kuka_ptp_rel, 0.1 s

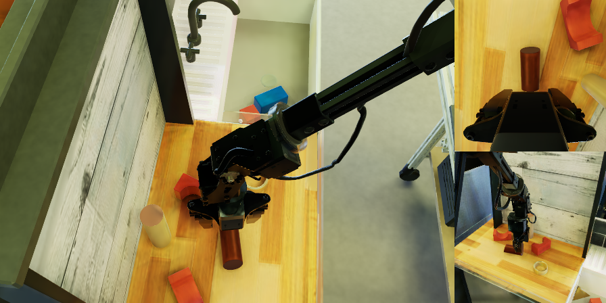R joints 17 36 5 2 48 -88, 358 107 137, 0 1 -100, 97 23 0, 45. Camera 332 314 683, 7 -49 -87, -99 -13 0

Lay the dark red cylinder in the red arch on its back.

PTP_REL {A1 0.02, A2 0.52, A3 -0.11, A4 0.02, A5 -0.48, A6 0.01}
GRIP(45.9)
